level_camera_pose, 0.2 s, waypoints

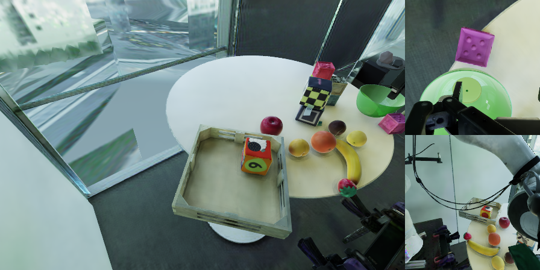R 674 386 559, -1 100 -2, -95 -1 -32, 88. Camera 518, 0 72 69, 100 0 0
R669597390499600498405499468088

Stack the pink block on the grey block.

R673599387500600500402500480088
